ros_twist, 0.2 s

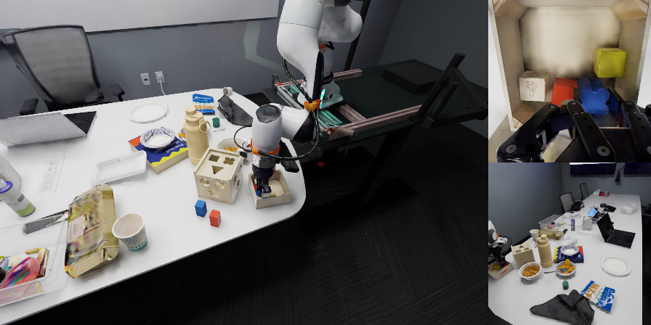R 441 382 43, 0 0 -100, 18 98 0, 36. Camera 710 888 732, -27 -68 -68, -93 36 0

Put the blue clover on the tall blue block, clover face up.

twist: {linear: {x: -0.024, y: -0.012, z: 0.035}, angular: {x: 0.00, y: 0.00, z: 0.00}}
gripper: {position: 0.000}
